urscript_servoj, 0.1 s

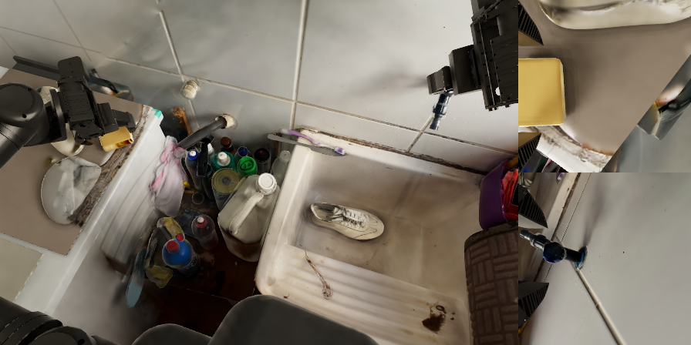R joints 23 -161 -46 -78 -157 64 -34, 549 -151 355, 61 -11 -79, 31 -88 36, 57. L joints 100 93 102 -93 150 40 70, 435 543 33, 25 22 -94, 64 -77 -1, 88. Camera 106 32 751, 43 15 -89, 32 -95 0
servoj([0.3995, -2.8089, -0.8049, -1.3584, -2.7428, 1.1164, -0.5947]) # right
rq_move(101) # right
servoj([1.7456, 1.6246, 1.7768, -1.6186, 2.6189, 0.7045, 1.2135]) # left
rq_move(17) # left

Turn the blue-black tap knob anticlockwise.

servoj([0.4149, -2.8051, -0.8072, -1.3648, -2.7292, 1.1015, -0.5902]) # right
rq_move(102) # right
servoj([1.6956, 1.6233, 1.8180, -1.6055, 2.6810, 0.7506, 1.2943]) # left
